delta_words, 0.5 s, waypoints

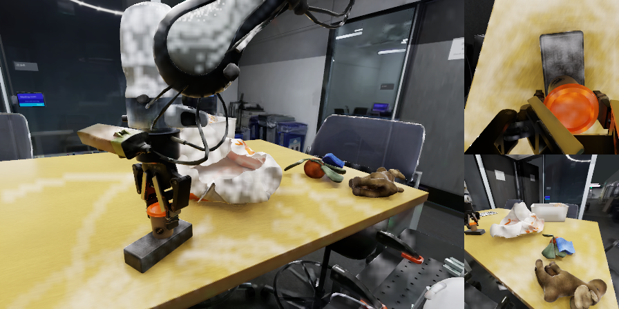R -120 231 382, 2 100 -3, -78 4 62, 52. Camera 296, 1 26 96, 100 -4 0

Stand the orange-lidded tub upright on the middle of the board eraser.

R left 2 down 2 tipaway 1 tipleft 1 close 40
